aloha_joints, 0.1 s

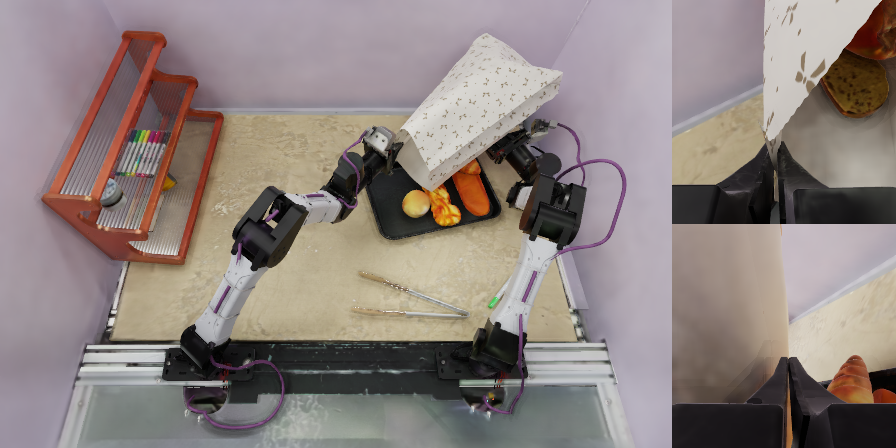R joints -23 147 86 79 -56 84, 567 -370 125, 81 56 17, 33 -21 -92, 0. L joints -40 141 95 56 4 -2, 518 -144 149, 72 -68 15, -69 -72 3, 4. Camera -155 24 977, 47 -1 -88, -1 -100 0
[-0.697, 2.468, 1.650, 0.980, 0.062, -0.028, 0.04, -0.399, 2.559, 1.507, 1.380, -0.981, 1.469, 0.00]

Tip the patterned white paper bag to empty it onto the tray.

[-0.681, 2.499, 1.655, 1.045, 0.131, -0.029, 0.00, -0.389, 2.537, 1.533, 1.361, -0.972, 1.446, 0.00]
